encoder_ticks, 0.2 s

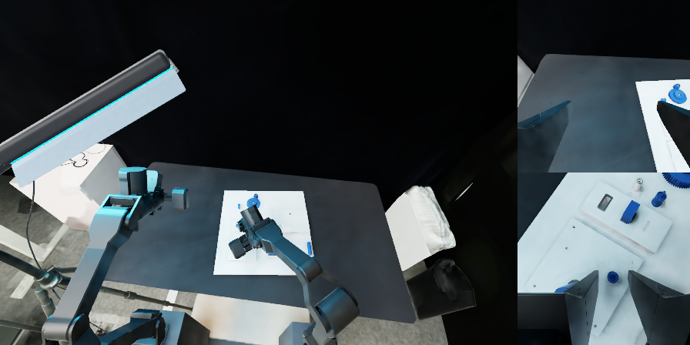R joints 35 98 61 -27 -1 0, 319 -19 54, 35 26 -90, 59 -81 0, 29. L joints 1 70 75 -45 0 0, 352 253 287, 78 1 -63, 2 -100 0, 86. Camera -44 -67 861, 66 4 -75, 7 -100 1
2452,3160,2745,1737,2042,2044,29,2055,2839,2904,1540,2046,2044,86

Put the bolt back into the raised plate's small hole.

2450,3164,2738,1748,2042,2046,29,2055,2839,2904,1540,2046,2044,86
